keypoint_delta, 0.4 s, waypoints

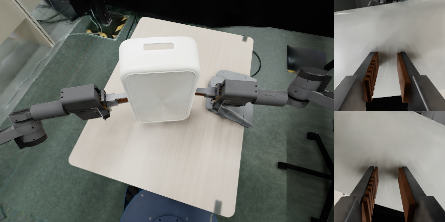R 89 432 248, -99 3 12, -6 -97 -23, 18. L -130 428 225, 98 4 20, -4 100 1, 17. Base. Head 0 67. Camera 595, -1 92 39, 100 1 0

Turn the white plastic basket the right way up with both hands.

R493505502498494478500507466 L490505498502504486504498468 B500500500 E500500
